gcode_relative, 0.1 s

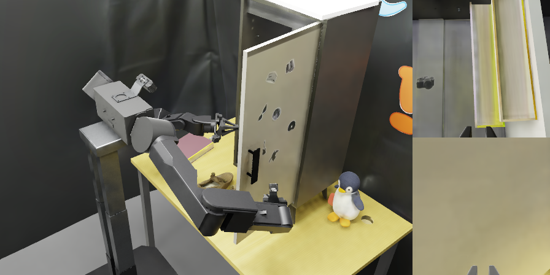R 292 -474 361, 49 85 -20, 86 -50 0, 7. L 452 -108 407, 80 -60 -5, -3 5 -100, 8. Camera -552 -1254 1394, 49 66 -56, 80 -59 0

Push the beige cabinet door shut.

T1 G91 G1 X0.0 Y0.0 Z0.0 A0.0 B0.0 C0.0 S5.7
T2 G91 G1 X-1.6 Y7.1 Z-1.3 A0.0 B0.1 C0.1 S8.5
